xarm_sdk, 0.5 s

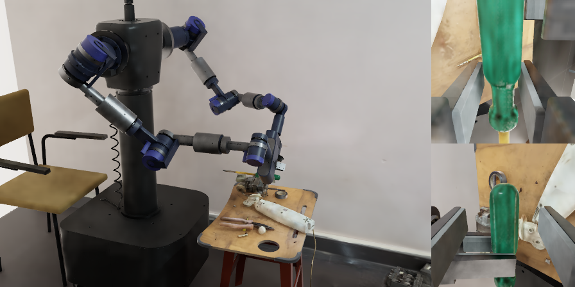R 593 -44 202, 3 70 -72, 2 -72 -70, 50. L 553 -22 184, -3 -68 -73, -3 -73 68, 23. Camera 947 -1673 937, -33 88 -34, 94 35 0
right.set_servo_cartesian([593.2, -44.1, 202.3, -135.9, -1.9, -0.5])
right.set_gripper_position(472)
left.set_servo_cartesian([553.0, -22.0, 184.2, 137.0, 0.1, -2.4])
left.set_gripper_position(218)

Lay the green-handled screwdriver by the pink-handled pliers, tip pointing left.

right.set_servo_cartesian([595.4, -49.5, 203.9, -135.9, -1.9, -1.1])
right.set_gripper_position(380)
left.set_servo_cartesian([553.1, -26.0, 189.1, 136.4, -0.3, -2.8])
left.set_gripper_position(98)
